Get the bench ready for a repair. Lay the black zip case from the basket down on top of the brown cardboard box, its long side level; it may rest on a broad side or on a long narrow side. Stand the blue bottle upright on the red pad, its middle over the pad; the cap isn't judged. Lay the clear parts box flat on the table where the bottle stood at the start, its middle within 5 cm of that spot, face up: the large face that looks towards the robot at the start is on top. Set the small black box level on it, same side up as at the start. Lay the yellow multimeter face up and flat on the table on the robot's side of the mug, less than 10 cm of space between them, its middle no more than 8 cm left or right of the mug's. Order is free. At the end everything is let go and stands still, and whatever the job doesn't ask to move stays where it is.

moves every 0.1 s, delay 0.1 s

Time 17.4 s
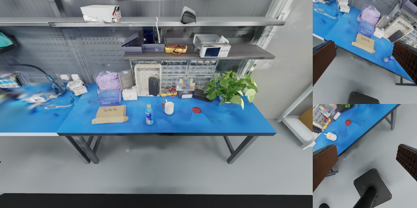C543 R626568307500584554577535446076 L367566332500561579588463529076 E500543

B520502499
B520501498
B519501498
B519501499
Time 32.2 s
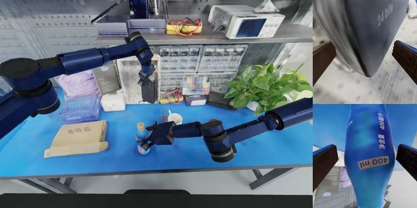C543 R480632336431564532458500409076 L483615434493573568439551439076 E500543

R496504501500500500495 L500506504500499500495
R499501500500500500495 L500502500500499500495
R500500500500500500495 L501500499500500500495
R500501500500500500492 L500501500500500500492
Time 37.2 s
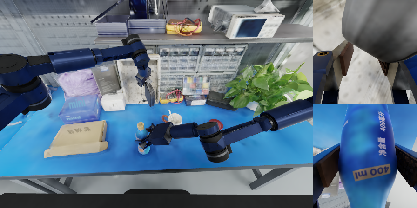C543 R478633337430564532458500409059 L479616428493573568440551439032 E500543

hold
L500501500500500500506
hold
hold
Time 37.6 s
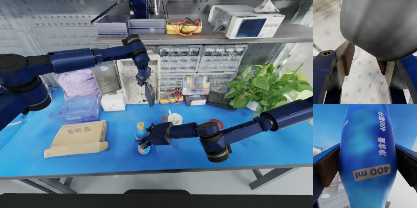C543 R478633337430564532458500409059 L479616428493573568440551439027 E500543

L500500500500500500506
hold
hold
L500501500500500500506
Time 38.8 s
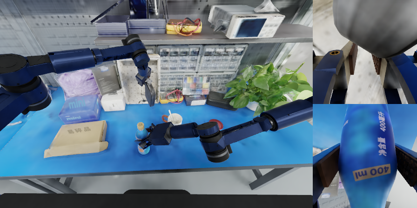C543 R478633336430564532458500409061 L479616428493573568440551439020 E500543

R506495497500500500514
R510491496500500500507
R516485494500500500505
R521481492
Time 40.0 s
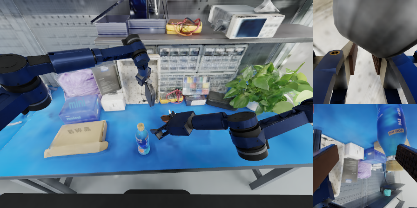C543 R500612346441563550438504422074 L479616428493573568440551439020 E500543

R507488536503513499500
R505490536503513499500
R502493535503512500500
R500497534503511500500
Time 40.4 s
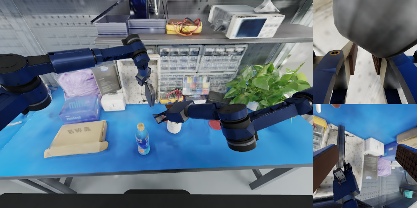C543 R502609360451561562425507434074 L479616428493573568440551439020 E500543

R497500534502511500495
R495502533502510500495
R493505532502509499495
R491507531502509499492
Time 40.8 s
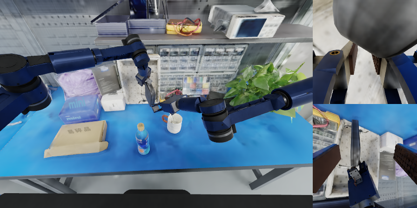C543 R501610375462559571416510447069 L479616428493573568440551439020 E500543

R491507530502508500492
R491508529501508500492
R494506521501506500492
R495504513501504500494
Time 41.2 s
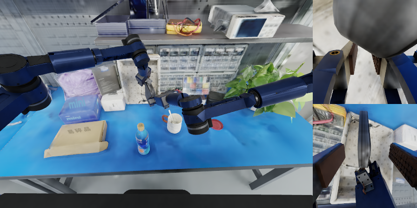C543 R498612387471558576410511457058 L479616428493573568440551438020 E500543

R497502506
hold
hold
hold
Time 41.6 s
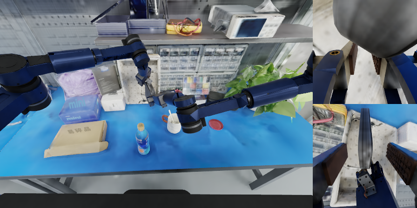C543 R497612389472557577409512459055 L479616428493573568440551439020 E500543

hold
R500503503
R499506506501500501500
R497511512
R495516516502500501500
R495516517
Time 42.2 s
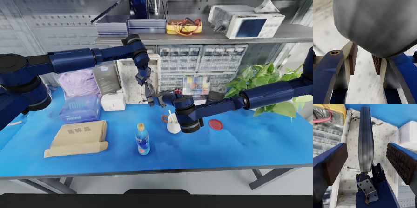C543 R496616393472555579409511459055 L479616428493573568440551439020 E500543

R495516515
R495513515501501500500
R495512514
R494512513
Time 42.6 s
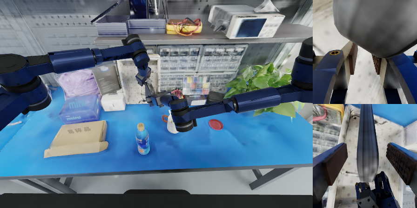C543 R494622400472554579409511460055 L479616428493573568440551439020 E500543

R494511514
R496509512
R497506508
R498503504500500500495
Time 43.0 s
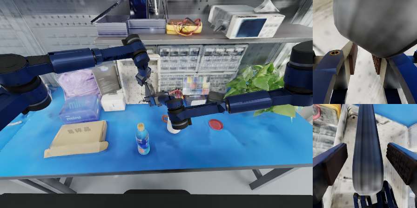C543 R492625405472554579409511461055 L479616428493573568440551439020 E500543

R499501501500500500495
R500501500500500500492
R500501500500500500492
R500500500500500500492
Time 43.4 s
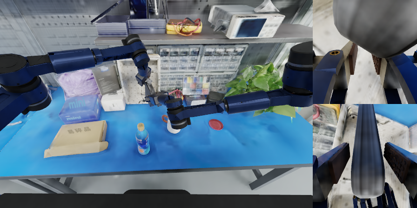C543 R492625405472554579409511461045 L479616428493573568440551439020 E500543

R500500500500500500492
R500501500500500500492
R500501500500500500492
R500500500500500500492
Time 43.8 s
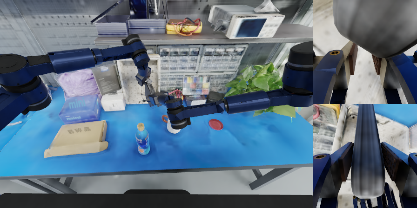C543 R492625405472554579409511460033 L479616428493573568440551439020 E500543

R500500500500500500492
R500500500500500500492
R500500500500500500492
R500500500500500500495
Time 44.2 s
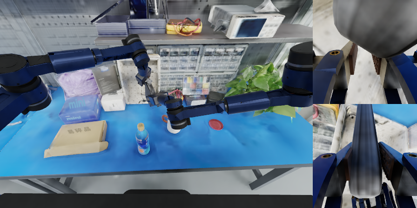C543 R491625405472554579409511460030 L479616428493573568440551439020 E500543

R500500500500500500495
R500501500500500500506
hold
hold
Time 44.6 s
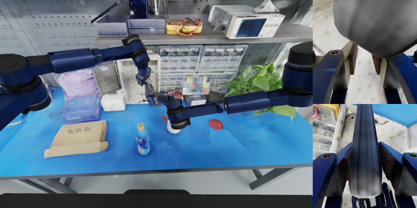C543 R491625405472554579409511460030 L479616428493573568440551439020 E500543

hold
R500500500500500500490 L500500500500500500514
L500499500500500500514
L498498500500500500523
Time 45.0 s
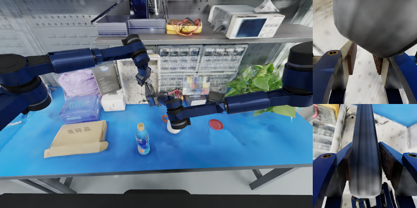C543 R491625405472554579409511460030 L479616428493573568440551439030 E500543

L497498499500500500514
L491492495500500500513
L485486492500500500506
L479482491501502501509
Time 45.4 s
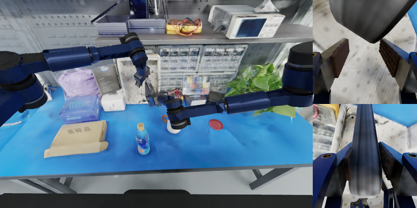C543 R491625405472554579409511460030 L476612426493573568440551439047 E500543

L477481488501504501506
R501498498 L480485488502509502505
R501496496 L484489489503514503500
R501493492 L484492486504520505500
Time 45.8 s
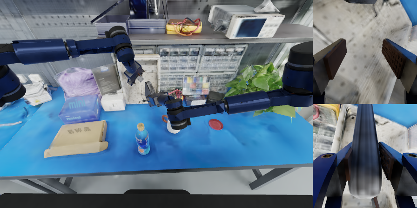C543 R492625403472555579409511460029 L468606419503571571427550453052 E500543

R502490488499499500490 L483492483505525506500
R502489486499496500490 L481492482505528506500
R503488485499494500490 L479493482506528506500
R503489483498491499490 L479494482506528506500
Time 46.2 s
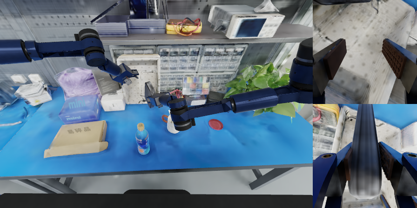C543 R492622397468556576411510455029 L462603413524566571411545488052 E500543

R501489482497488498490 L481494481505528506500
R501490482497486498490 L482495483505527506500
R501490483497485498490 L484496484505527506500
R500493487496485498490 L488500486504523505500
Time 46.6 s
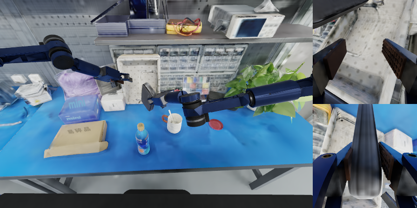C543 R492618389454561565423510436029 L457601404547565560412534533052 E500543

R500496495497492499490 L492500492503515502500
R499496497498492499490 L493500491503518503500
R494497495497486498490 L495501488504524506500
R498498500498492499490 L496501493502517503500
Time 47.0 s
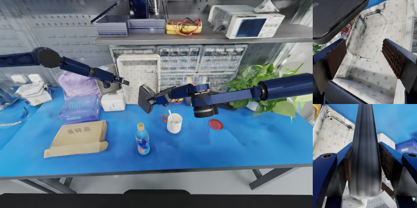C543 R490617385445565552437509423029 L455600399560565547425525561052 E500543

R498499501497492499490 L498501492503518503500
R493500498496486498490 L500503488505526506500
R493498500495486499490 L501504489505528506500
R492497500496485498490 L504505490505529506500
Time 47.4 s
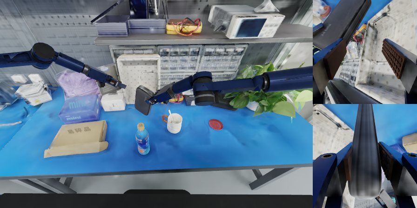C543 R488616385439569539453507412029 L454601395568568529450514585052 E500543

R492497500496485498490 L505505490505529506500
R491497500495485499490 L506505490505528506500
R491498500495485499490 L507506490505528506500
R491498500496488499490 L507505492505524505500
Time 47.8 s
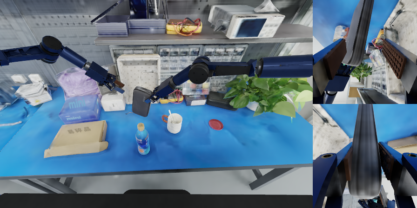C543 R486616385434573519476503403029 L455604390568573503491504599052 E500543

R492498499496489499490 L506504494504520505500
R495499499498492499490 L504503496502514503500
R496499500499496500490 L504501498501508502500
L501501499501503501500
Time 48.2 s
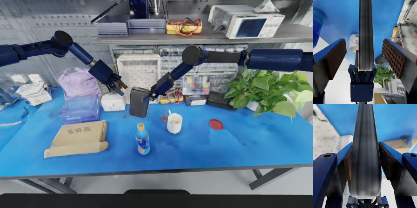C543 R483616384433574508488500401029 L457605388564577492512500599052 E500543

hold
hold
hold
hold
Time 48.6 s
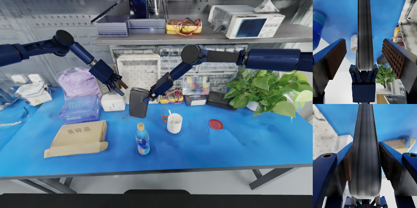C543 R483615384433574508488500401029 L457605388564577492513500599052 E500543

L503505499
L505509500
L509518500499501500500
L514525499
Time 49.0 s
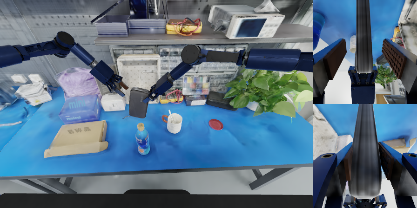C543 R483615384433574508488500401029 L460611388564577491514500599052 E500543

L515524498498500500500
L514520498
L515519498
L515519497
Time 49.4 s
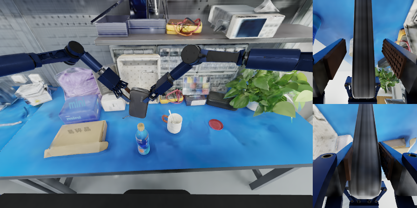C543 R483615384433574508488500401029 L465618387564576490514501599052 E500543

L512515497
L509511498
L504506499500500500460
L501502499500500500460
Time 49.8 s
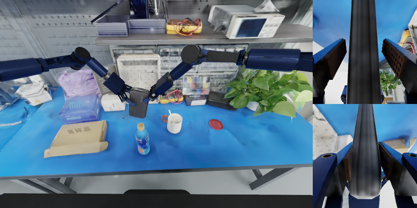C543 R483615384433574508488500401029 L469623387564576490514502599043 E500543

L500500500500500500460
L500500500500500500471
L500501500500500500471
L500501500500500500471
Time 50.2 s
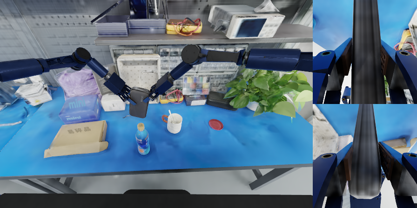C543 R483615385433574508487500401029 L469623387564576490514501599029 E500543

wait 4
R501499500500500500514
R501499500500500500510
R502497499499501500520
R505496499499501500513
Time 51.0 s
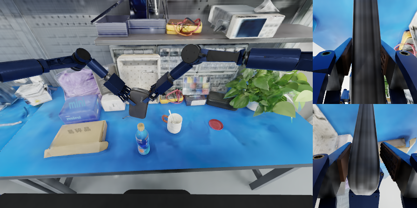C543 R483615384433574508489500401041 L469624386563577490514502599029 E500543

R511489499500501500514
R515483499500501500507
R518483496499501500509 L498499498498498500490
R519485492499502500507 L496498497496495499490
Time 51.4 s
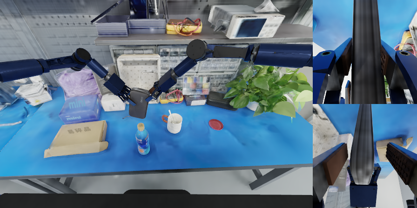C543 R488609383433574508488500401055 L469623386564576490513503599029 E500543

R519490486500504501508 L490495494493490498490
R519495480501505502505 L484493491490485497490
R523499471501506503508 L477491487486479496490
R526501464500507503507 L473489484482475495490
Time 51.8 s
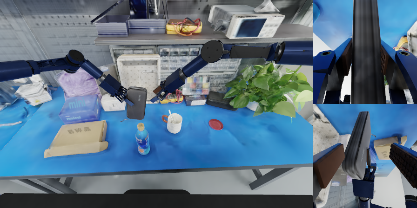C543 R496605373432572513482501402063 L464620382569572493491518598029 E500543

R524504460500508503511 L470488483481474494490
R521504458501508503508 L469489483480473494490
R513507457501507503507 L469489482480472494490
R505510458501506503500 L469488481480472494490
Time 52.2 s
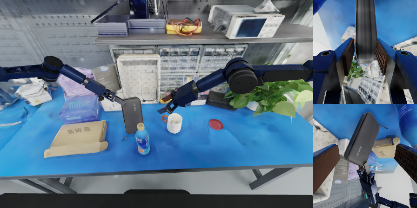C543 R504607356431568522470501405073 L452614375576565503457547577029 E500543

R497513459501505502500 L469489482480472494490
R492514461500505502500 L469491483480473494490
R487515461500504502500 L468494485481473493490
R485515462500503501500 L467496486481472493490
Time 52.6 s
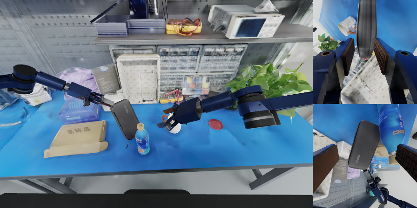C543 R501612341430566529462501407074 L440610368579559516439571536029 E500543

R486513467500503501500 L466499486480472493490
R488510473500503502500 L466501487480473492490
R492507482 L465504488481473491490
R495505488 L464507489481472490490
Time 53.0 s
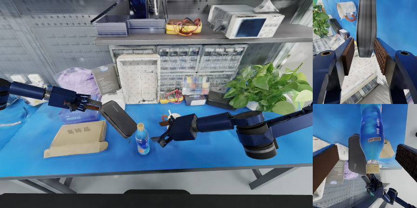C543 R496616329430564531459501409074 L426610363576557531444582488029 E500543

R498503495 L463510490481472490490
R499501498 L463512491481472490490
L464514491481472489490
L464515490481473489490
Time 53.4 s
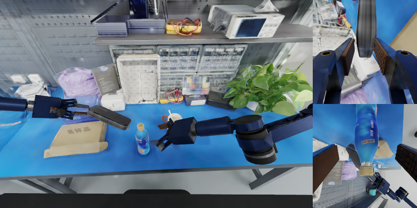C543 R496617328430564532459501409074 L409615359568556548476578442029 E500543

L467514491483475491490
L470512493485478492490
L477514494488483493490
L483518496491487495490
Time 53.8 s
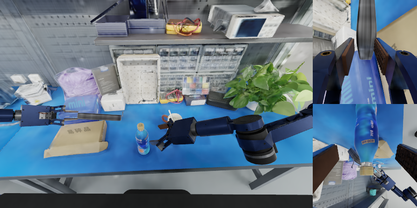C543 R496617328430564532459500409074 L398620357559559554503566425029 E500543

L490521497495492497490
L494522498497496498490
L499520498498498499490
L500516498
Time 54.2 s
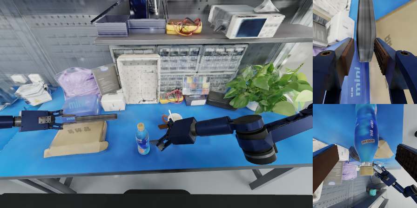C543 R496617328430564532459500409074 L394627357556560557512562423029 E500543

L501508499
L501503499
hold
hold
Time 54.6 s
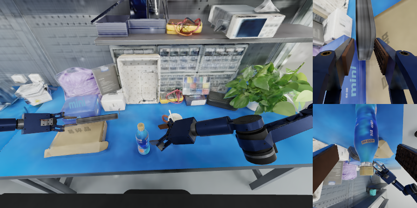C543 R496617328430564532459500409074 L395629357557560557512562423029 E500543

R499502500 L501502498502500501490
R497503501 L501502496505500501490
R493507503 L501503495507500501490
R490510504 L501504494508500502490
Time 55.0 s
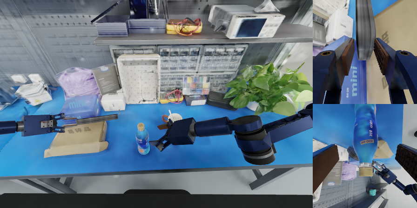C543 R494618329430564532459500409074 L395630356556557561509568427029 E500543

R486513504 L502504493508499501490
R484515506500501500500 L502504493507499501490
R484514505 L501504494507499501490
R486512504 L501504494508500501490
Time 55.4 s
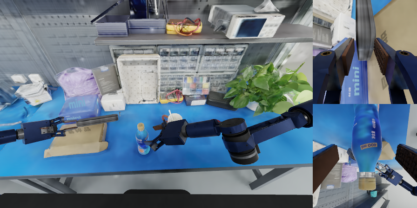C543 R488624331431564532458500409074 L395631353554550568507577437029 E500543

R487512505 L501505494508500502490
R487512505 L501506494508499502490
R487512504 L501505495508499501490
R487512504 L502505495507500501490
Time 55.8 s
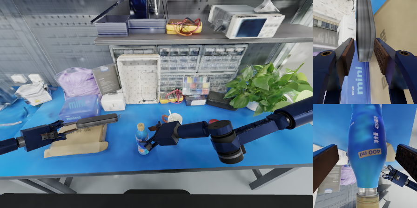C543 R483629334431564533458500409074 L396633351553542574505585448029 E500543

R488511504 L501506495508500501490
R489511504 L501506495508500501490
R492508503 L501506495506500501490
R495505501 L501505497506499501490
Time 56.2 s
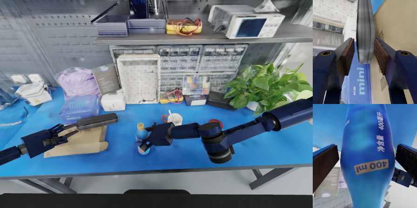C543 R479633336431564532458500409074 L397634349552535578503591458029 E500543

R498502501500500500460 L501503498503499501490
R499500500500500500460 L501502499
R500500500500500500460
R500500500500500500460
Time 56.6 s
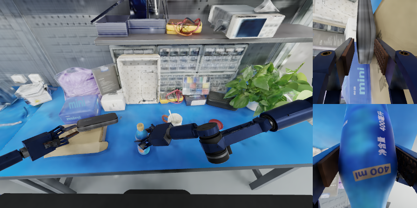C543 R478633336431564533458500409058 L397635349551533580503592461029 E500543

R500500500500500500460
R500500500500500500460
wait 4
R500495500 L495500499500502499490
R501490500 L491500498500504498490
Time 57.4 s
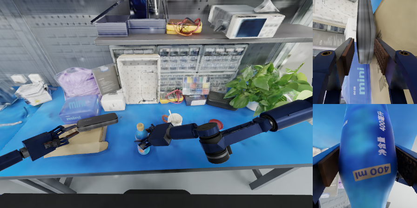C543 R478633336431565532458500409058 L397635349552532579503592460029 E500543

R506484501 L484502496501506499490
R512480502 L479502496501508499490
R525485503499500499490 L478503496500508498490
R535493504499500498490 L478503497500507498490
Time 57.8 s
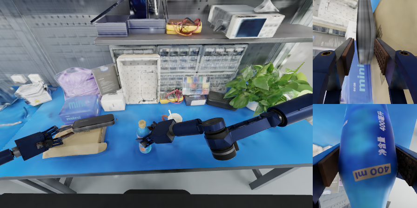C543 R484626335431565531458499409058 L389635347561530573502592461029 E500543

R549497506499501497490 L478503497500506499490
R558499505499500496490 L478503497500506499490
R562500508498501496490 L478503498500506499490
R562500509498502496490 L478503499500506499490
